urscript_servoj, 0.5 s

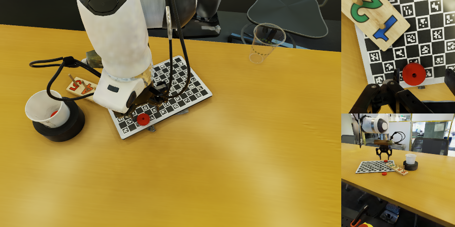R joints -1 28 4 -105 -1 134 -18, 645 31 48, 0 3 -100, -35 94 3, 64. Camera 894 95 543, -44 1 -90, 1 100 1
servoj([-0.0259, 0.4853, 0.0679, -1.8405, -0.0121, 2.3370, -0.3208])
rq_move(61)

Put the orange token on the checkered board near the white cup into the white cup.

servoj([-0.0136, 0.5197, 0.0531, -1.8175, -0.0400, 2.3517, -0.2948])
